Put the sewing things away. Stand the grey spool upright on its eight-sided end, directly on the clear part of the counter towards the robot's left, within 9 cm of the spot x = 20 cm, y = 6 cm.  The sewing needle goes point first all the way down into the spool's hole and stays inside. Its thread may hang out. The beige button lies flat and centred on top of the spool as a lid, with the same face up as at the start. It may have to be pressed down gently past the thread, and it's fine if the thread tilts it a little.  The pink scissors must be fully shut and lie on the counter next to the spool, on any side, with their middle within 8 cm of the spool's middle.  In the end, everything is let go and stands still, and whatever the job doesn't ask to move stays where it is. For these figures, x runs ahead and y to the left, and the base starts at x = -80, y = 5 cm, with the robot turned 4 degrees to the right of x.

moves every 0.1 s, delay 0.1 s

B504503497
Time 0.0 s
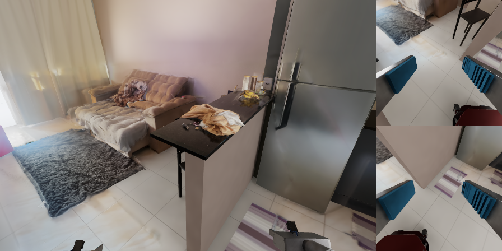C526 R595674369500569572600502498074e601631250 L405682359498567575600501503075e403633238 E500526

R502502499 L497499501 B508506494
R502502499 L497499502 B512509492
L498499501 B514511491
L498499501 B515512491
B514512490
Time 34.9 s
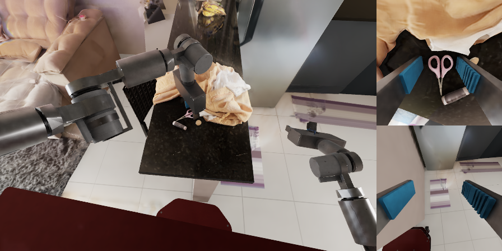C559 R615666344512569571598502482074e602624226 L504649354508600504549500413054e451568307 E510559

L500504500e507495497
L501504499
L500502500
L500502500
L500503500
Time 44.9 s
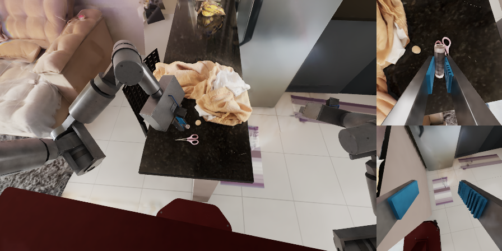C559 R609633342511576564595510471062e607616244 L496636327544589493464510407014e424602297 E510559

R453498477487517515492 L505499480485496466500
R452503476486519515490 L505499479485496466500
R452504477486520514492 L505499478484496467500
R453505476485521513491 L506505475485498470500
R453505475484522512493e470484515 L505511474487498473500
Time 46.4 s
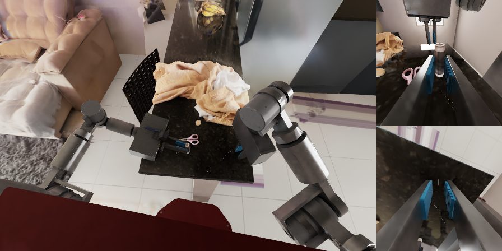C559 R545648308499600500526500403019e572604262 L500641310595521477476501403014e411623267 E510559

hold
hold
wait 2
L500501501
L500502501
L500502500
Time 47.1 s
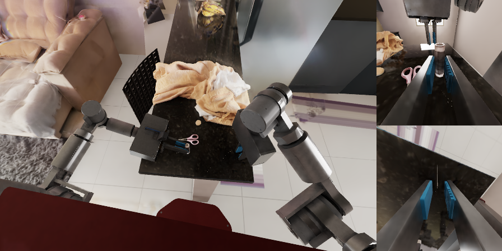C559 R545648308500600500526500404019e575604262 L500642310595521477476500403014e411623267 E510559

L500502500
L500502500
L500502500
L500502500
L500502500
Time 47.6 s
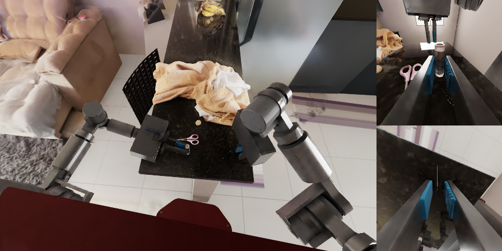C559 R545648308500600500526500404019e575604262 L500644310595521477476500403014e412623267 E510559

L500502500
L500502500
L500500500
L500500500
hold
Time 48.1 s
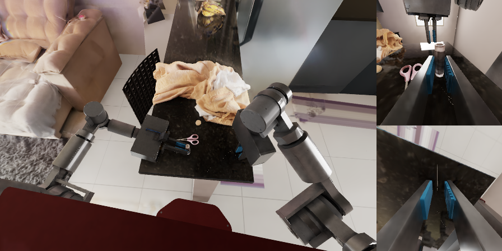C559 R545648308500600500526500404019e575604263 L500644310595521477476501403014e412623267 E510559

hold
R501500500500501500493
R503501501500501499493
R503502501
R502502501e516497506
R503502501e520496507
R504502502
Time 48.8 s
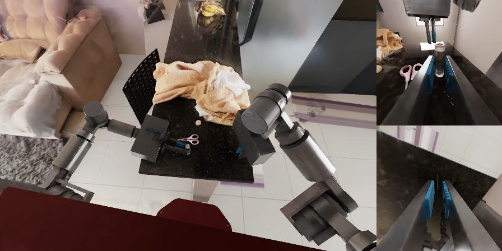C559 R546649308500600500526500403012e578603264 L500644310595521477476501403014e412623267 E510559

R502503501
R500503500
R500503500e512498503
R500503500e514496505
R502502501
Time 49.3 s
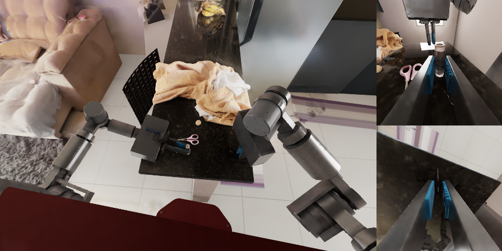C559 R546651309501600500526500403012e582603265 L500644310595521477476501403014e412623267 E510559

R501502500
R500500500
R500500500
hold
R500499500
R500498500
hold
R501500500
R500501500
R500500500500500500488
R501500500500500500488e505498502
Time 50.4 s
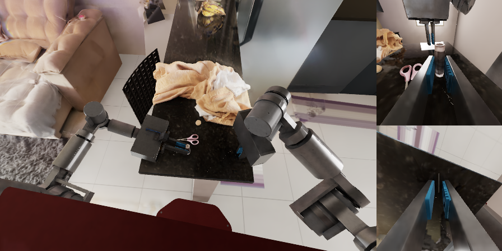C559 R546651309500600501526501403006e583602266 L500644310595521477476501403014e412623267 E510559

Re504498502
hold
hold
hold
hold
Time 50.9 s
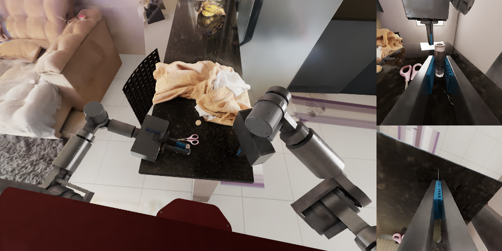C559 R546651309500600501526501403000e584602266 L500644310595521477476501403014e412623267 E510559

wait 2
R500491499
R500482499
R499470501502502503500
R498460501505504506500
R496466501507506509500e513497504
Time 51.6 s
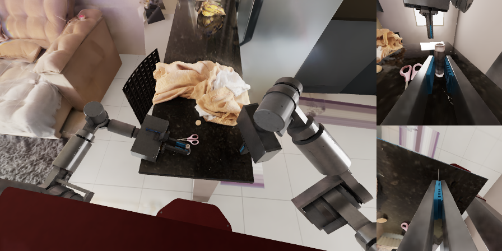C559 R547642309497600503523503403000e585601268 L500644310595521477476501403014e412623267 E510559

R493475501508508512500e517503498
R491481501508508512500
R489485500508508512500
R488488500508508513500
R487490500507508514500e513512487
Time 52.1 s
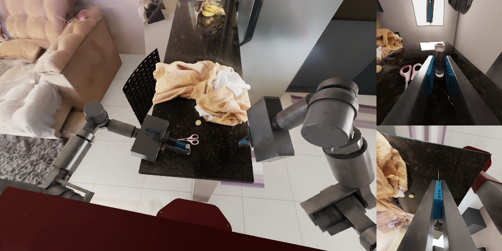C559 R541629309477595519505521402000e589604265 L500644310595521477476501403014e412623267 E510559

R486493500506508514500e515513485
R486495500506507514500
R485496500506507514500
R485497499506507514500
R485498499505507515500
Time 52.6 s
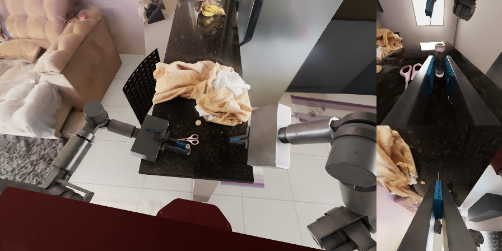C559 R534625310456582536483532407000e593613254 L500644310595521477476501403014e412623267 E510559

R485499499504506515500
R485499498504506515500
R484498498504506516500
R484498498504505517500
R484498498504504517500
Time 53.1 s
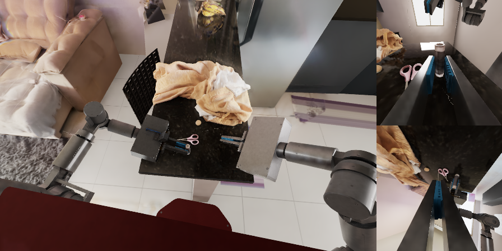C559 R526624311440563549461531413000e592622234 L500644310595521477476501403014e412623267 E510559

R484498498504504516500
R483498498503504517500
R482497498503503518500
R481497497503502517500
R481497497503502517500
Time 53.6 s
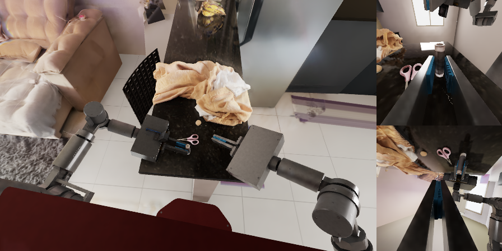C559 R519623311428538559446522419000e589626213 L500644310595521477476501403014e412623267 E510559

R480496498502502518500
R478498498502501519500e505498486
R477498498503501518500e511499493
R474502498502501517500
R471505499501500516500
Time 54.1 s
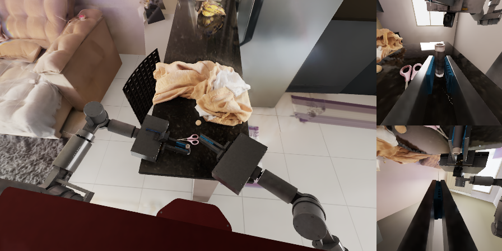C559 R508623311423509563438507422000e590625204 L500644310595521477476501403014e412623267 E510559

R477508499500499510500
R485509500500499504500
R492505499e500500505
R497500499e495500497
R499498499
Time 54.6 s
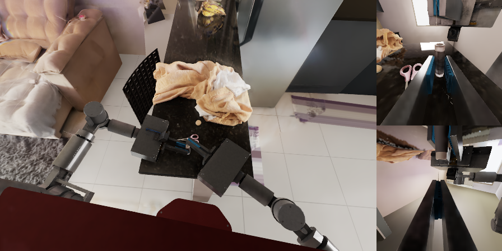C559 R500627311422500563437502422000e595625209 L500644310595521477476501403014e412623267 E510559

R499499498
hold
hold
hold
hold
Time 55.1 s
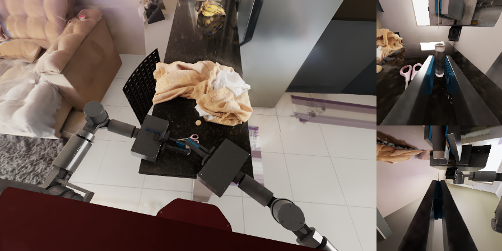C559 R499627311422500562438501422000e594625209 L500644310595521477476501403014e412623267 E510559

hold
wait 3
R500501500
R500502500
R501504499
R501507499
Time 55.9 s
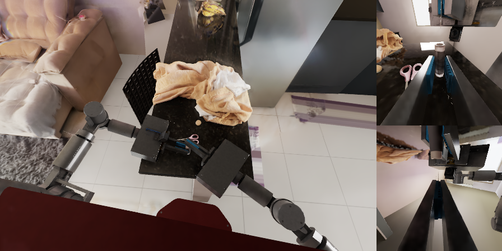C559 R499627310422499562438501422000e595625209 L500644310595521477476501403014e412623267 E510559

R500508500
R500509500499501501500
R500509500
R500508500
R500505500
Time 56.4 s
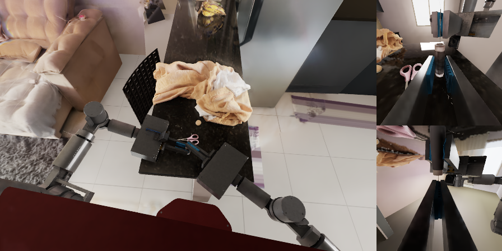C559 R499632311422500563437501422000e596625210 L500644310595521477476501403014e412623267 E510559

R500503500
hold
hold
hold
hold
R500500500500500500514
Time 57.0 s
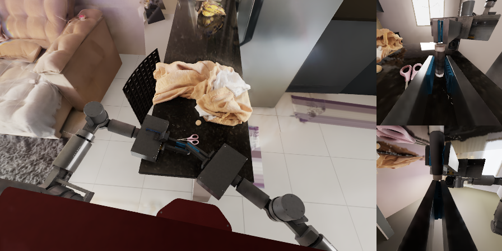C559 R499634311422500563437500422000e594625209 L500644310595521477476501403014e412623267 E510559

R500500500500500500510
hold
hold
hold
hold
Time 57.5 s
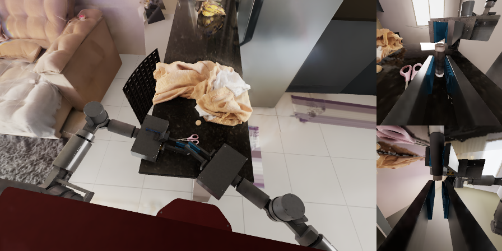C559 R499634311422500563437500422011e595625209 L500644310595521477476501403014e412623267 E510559

R507497494
R514494489
R514492490502499495500
R512487495504500491500
R518477495509501485500e473498466
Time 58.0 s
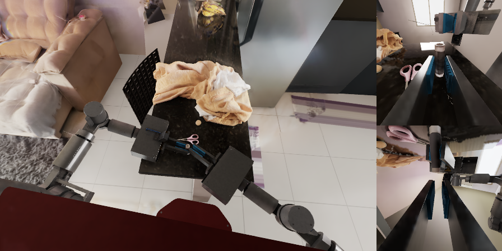C559 R504631307422502562438503422011e599625207 L500644311595521477476501403014e412623267 E510559

R512487506513500474500e458500479
R504501521516500465500
R502504524517498463506
R501503522517495464506
R501503520516492463500
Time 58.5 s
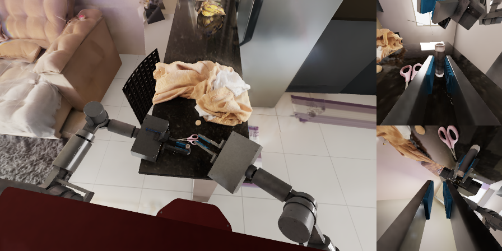C559 R508628314428527564457555429015e585625207 L500644311595521477476501403014e412623267 E510559

R501502518515491463500
R501502518515489463500
R500502517514486464500e514489561
R501502518512485464505e514482566
R501502518511484463505
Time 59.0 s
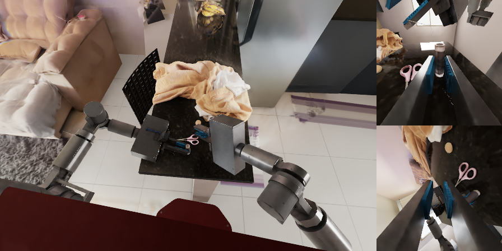C559 R507630323443554562522582448018e586621234 L500644311595521477476501403014e412623267 E510559

R501502518509481464500
R501501518508480465500
R501501519506479466500
R501502519504478467500e490453548
R501502521503476468505e485451541
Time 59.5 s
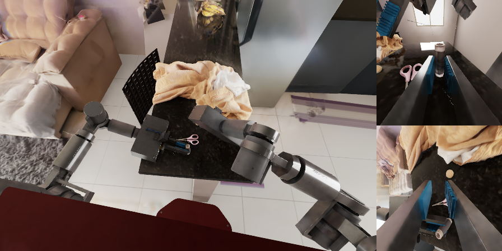C559 R508633332467577555585550481021e583604263 L500644311595521477476501403014e412623267 E510559

R501504523501476468505
R499515521500479472505
R499524520499481477500
R500523511499490488500
R498518502
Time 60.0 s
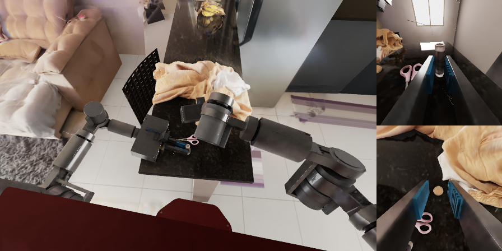C559 R509642343490588547598500520029e572585275 L500644311595521477476501403014e412623267 E510559

R499510500
hold
hold
hold
R501502499
R501504499
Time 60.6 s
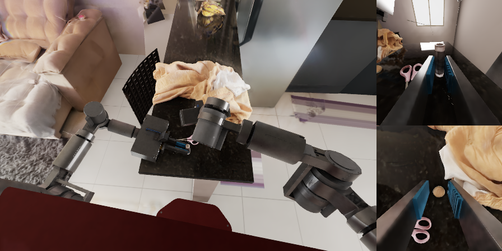C559 R509646343491588547598499521029e570586274 L500644311595521477476501403014e412623267 E510559

R501506500
R501508500
R501507499
R500505500
R500502500
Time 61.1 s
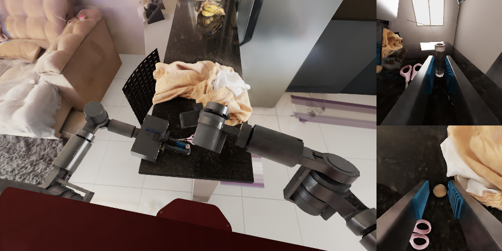C559 R509649343490588547598500521029e570587274 L500644311595521477476501403014e412623267 E510559

hold
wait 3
R500500500499500501495
R500500500499500501495
R500499500499500500493
R500499500499500500493
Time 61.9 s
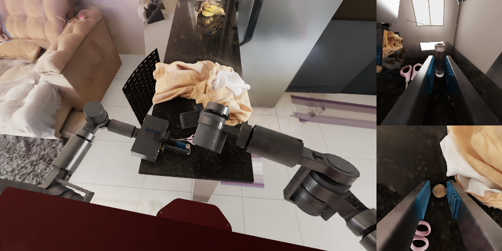C559 R509650343490588546598500521023e570587274 L500644311595521477476501403014e412623267 E510559

R500500500500500500493
R500500500500500500495
R500500500500500500495
R500491500500500500506
R500483500
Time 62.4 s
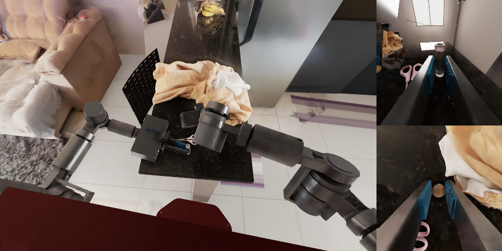C559 R509649343490588546598501520021e571587274 L500644311595521477476501403014e412623267 E510559

R499468494500498500500
R498457486500496500500
R497467471499490500500
R496479458499484500500
R496488453500481500500e515521491
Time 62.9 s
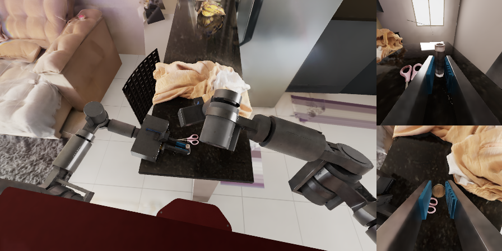C559 R507633333484588544595501532021e575584277 L500644311595521477476501403014e412623267 E510559

R494493450501479500500e511525487
R493497451500484500500
R492498453500488500500
R491502472501493501500
R491507491
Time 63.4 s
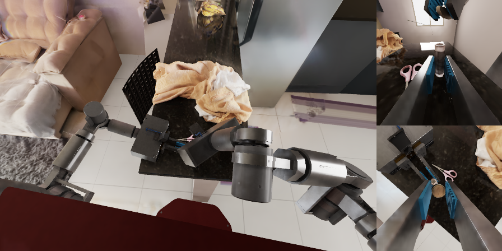C559 R504630308472588538580500559021e580593273 L500644311595521477476501403014e412623267 E510559

R494504498
hold
hold
hold
R499500501
R498500503
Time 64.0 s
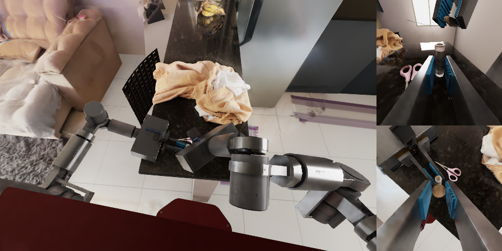C559 R502632307472588538580500560021e580594272 L500644311595521477476501403014e412623267 E510559

R496501505
R494502507
R494502508
R494502508
R494505506
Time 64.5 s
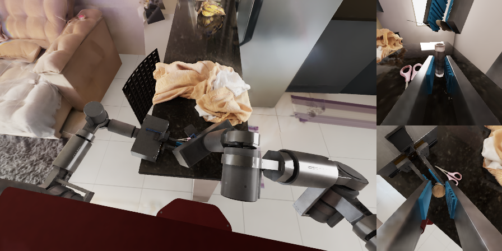C559 R500633310472588538581500559021e578593272 L500644311595521477476501403014e412623267 E510559

R495506504
R498505502
R500504501
hold
hold
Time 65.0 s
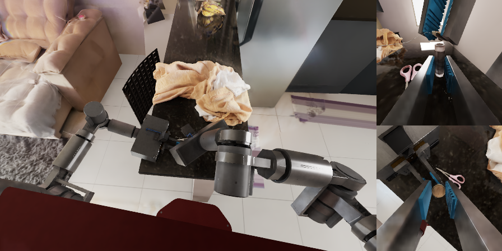C559 R498635311471588538580501560021e577593272 L500644311595521477476501403014e412623267 E510559

hold
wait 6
R500500501
R501501501
R501501501
R501502500
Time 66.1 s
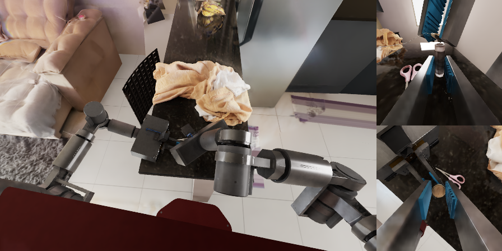C559 R498635312471588538580501560021e577593272 L500644311595521477476501403014e412623267 E510559

hold
hold
hold
hold
R500499500500500499514
hold
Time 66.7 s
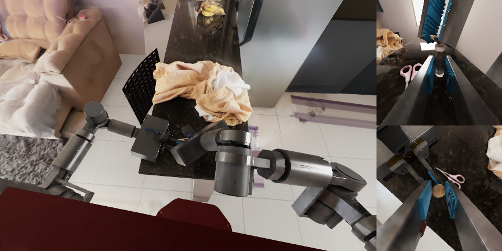C559 R498636312471588538580500559025e578594271 L500644311595521477476501403014e412623267 E510559

hold
R500499501500500500496
hold
R500498500
R500496500
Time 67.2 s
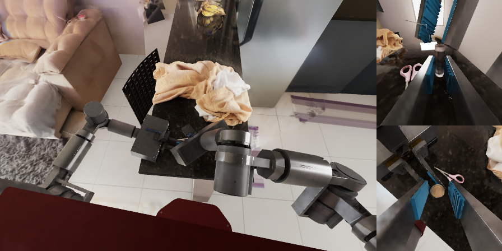C559 R499636312472588538580500559031e577594272 L500644311595521477476501403014e412623267 E510559

R500495500
R500493500
R500492500
R500489500
R500486501
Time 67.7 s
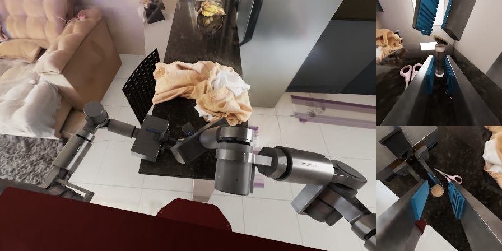C559 R499633312472588538580500559031e578592272 L500644311595521477476501403014e412623267 E510559

R514484504
R528483505
R542488509
R549492510e533510496
R546494509e528512493
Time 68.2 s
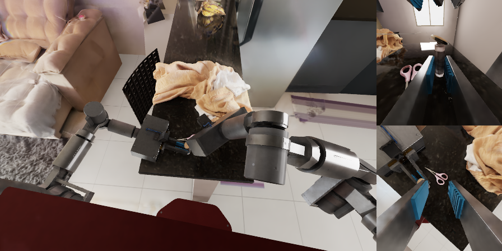C559 R512625315471588538580500560031e586591274 L500644311595521477476501403014e412623267 E510559

R540496508
R527497506
R515498503
R507498501e499504497
Re495504498
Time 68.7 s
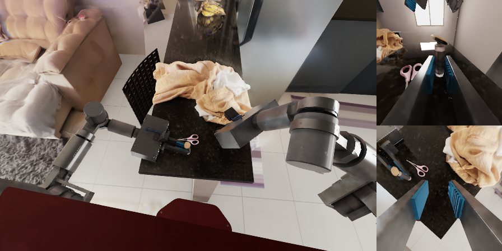C559 R528624318472588538580500559031e597594272 L500644311595521477476501403014e412623267 E510559

hold
hold
hold
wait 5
L500499500500500500514
hold
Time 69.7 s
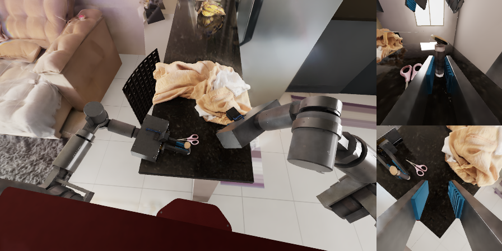C559 R528624318472588538580500559031e596595272 L500644311595521477476501403019e412623267 E510559

L500500500500500500492
L500500500500500500488
hold
hold
hold
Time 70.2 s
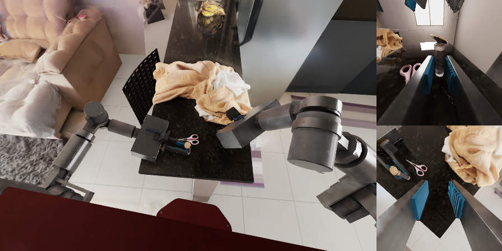C559 R528624318472588538580500559031e596595272 L500644311595521477476501403018e412623267 E510559

hold
L500499500500500500506
L500499500500500500506
hold
hold
hold
